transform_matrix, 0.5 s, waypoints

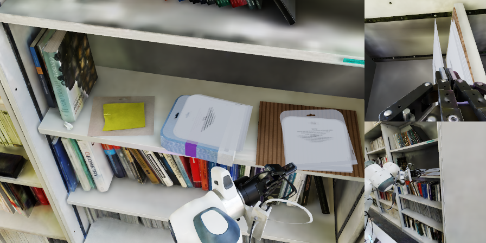R 651 -211 489, 56 -83 5, 7 -1 -100, 2. Camera -5 -4 1354, 68 7 -73, 9 -100 -1
matrix: -0.825 0.074 0.560 0.651 -0.562 -0.010 -0.827 -0.211 -0.056 -0.997 0.050 0.489; gripper: 0.002

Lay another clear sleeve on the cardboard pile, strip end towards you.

matrix: -0.831 0.020 0.555 0.654 -0.556 -0.013 -0.831 -0.213 -0.009 -1.000 0.022 0.456; gripper: 0.018
